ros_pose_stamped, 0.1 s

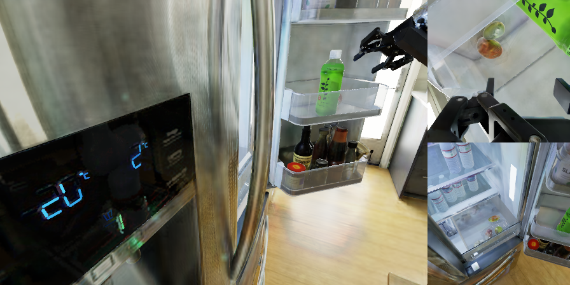R 366 -460 484, 66 -40 -63, 75 40 53, 70. Camera 321 450 581, 52 -74 -42, -82 -57 -3
pose: {position: {x: 0.3662, y: -0.4596, z: 0.4838}, orientation: {x: 0.546, y: 0.720, z: 0.044, w: 0.426}}
gripper: {position: 0.0696}

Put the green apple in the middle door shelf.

pose: {position: {x: 0.3561, y: -0.3910, z: 0.4922}, orientation: {x: 0.589, y: 0.697, z: 0.060, w: 0.404}}
gripper: {position: 0.0702}
